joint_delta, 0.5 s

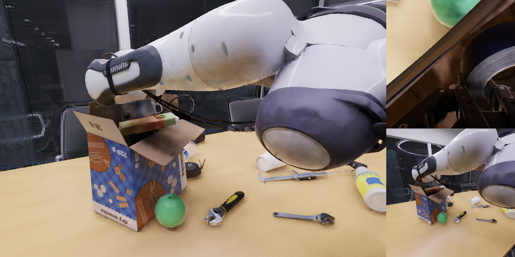R joints -133 -62 136 -50 35 92 15, 661 322 89, -15 -9 -98, 1 100 -9, 28. Camera 62 437 408, 88 -37 -29, -40 -92 -2

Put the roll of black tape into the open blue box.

R493490497514512492491473
